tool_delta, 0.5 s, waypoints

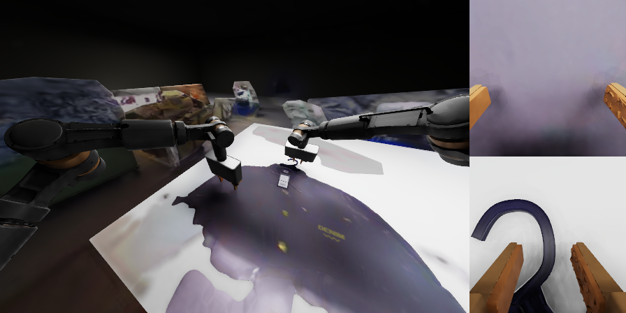R 353 409 606, 27 86 42, 84 0 -54, 29. L -26 401 420, 12 98 17, 79 0 -61, 72. Base. Camera 437, 0 53 85, 100 -1 0

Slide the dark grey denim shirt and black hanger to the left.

R507494393502501500529 L471500400500500500500 B500500500
